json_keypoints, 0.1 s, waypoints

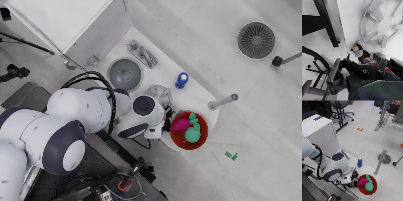R 524 -91 37, 1 -29 -96, 100 -3 2, 88. Camera 505 -41 1289, 5 5 -100, 69 -72 0
{"arm": {"points": [522.9, -56.2, 152.2, 470.6, -88.7, 36.0, 578.1, -92.3, 38.4]}}

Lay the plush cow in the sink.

{"arm": {"points": [524.2, -58.3, 142.3, 471.5, -90.0, 26.1, 578.7, -93.5, 28.0]}}
